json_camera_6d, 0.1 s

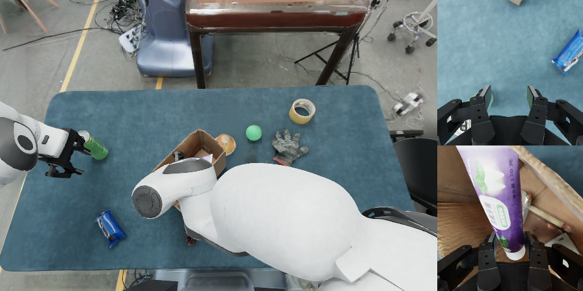R -111 74 786, 10 -12 99, 12 99 10, 37. L -411 48 701, 16 36 92, -18 92 -34, 50. Camera 847, -2 -41 -91
{"right": {"position": [-0.111, 0.074, 0.786], "rotation": [0.987, -0.113, -0.111, 0.125, 0.987, 0.104], "gripper": 0.037}, "left": {"position": [-0.411, 0.048, 0.701], "rotation": [0.970, 0.114, -0.215, -0.183, 0.924, -0.335], "gripper": 0.050}}

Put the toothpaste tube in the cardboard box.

{"right": {"position": [-0.118, 0.090, 0.805], "rotation": [0.991, -0.098, -0.095, 0.105, 0.992, 0.068], "gripper": 0.047}, "left": {"position": [-0.411, 0.048, 0.701], "rotation": [0.970, 0.115, -0.214, -0.184, 0.924, -0.336], "gripper": 0.050}}
